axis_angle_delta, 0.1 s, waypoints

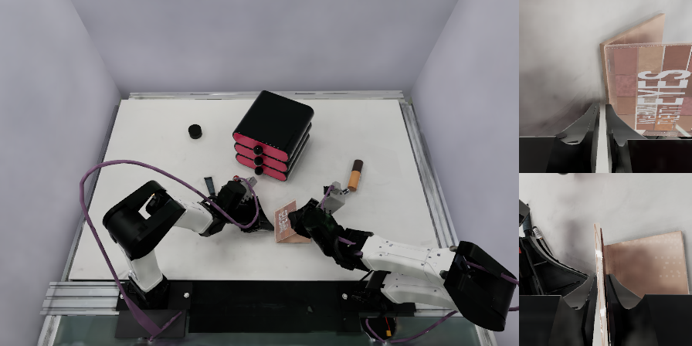R 215 -84 85, 80 31 -51, -7 -79 -60, 7. L 208 -12 16, 24 -74 -63, -6 -66 75, 8. Camera -163 1 959, 51 2 -86, 1 -100 -2

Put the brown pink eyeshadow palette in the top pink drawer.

right position: 0.0 0.2 0.0; rotation: 0.93 0.19 0.33 0.3; gripper: 0.0
left rotation: -0.53 0.47 -0.71 0.9; gripper: 0.9
